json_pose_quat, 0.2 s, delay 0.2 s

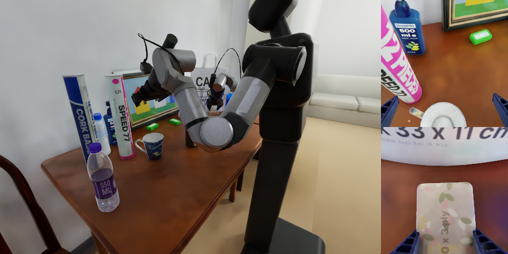R 483 -348 50, 41 -41 -81, -71 -71 1, 55. L 438 319 271, 77 -23 -60, -26 -97 4, 103. Camera -142 802 476, 54 -74 -40, -81 -59 0
{"right": {"position": [0.483, -0.348, 0.050], "rotation": [0.119, 0.880, -0.364, 0.281], "gripper": 0.055}, "left": {"position": [0.438, 0.319, 0.271], "rotation": [0.074, 0.887, -0.107, 0.442], "gripper": 0.103}}

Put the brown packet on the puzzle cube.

{"right": {"position": [0.455, -0.284, 0.096], "rotation": [0.071, 0.925, -0.222, 0.301], "gripper": 0.015}}
